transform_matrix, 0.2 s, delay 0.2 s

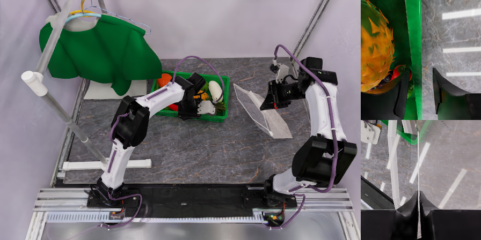R 299 -277 214, 37 56 -75, 41 -82 -41, 2. L 363 18 52, 9 -19 -98, -99 12 -11, 34. Camera -178 10 942, 50 3 -87, 1 -100 -3
right matrix: 0.836 0.408 0.367 0.299 0.155 -0.817 0.556 -0.277 0.526 -0.408 -0.746 0.214; gripper: 0.002
left matrix: -0.141 -0.986 0.086 0.363 -0.973 0.123 -0.193 0.018 0.180 -0.111 -0.977 0.052; gripper: 0.034

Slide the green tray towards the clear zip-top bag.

right matrix: 0.839 0.402 0.367 0.297 0.152 -0.821 0.551 -0.277 0.522 -0.407 -0.750 0.214; gripper: 0.000
left matrix: -0.154 -0.983 0.097 0.366 -0.971 0.132 -0.200 0.016 0.184 -0.125 -0.975 0.051; gripper: 0.000
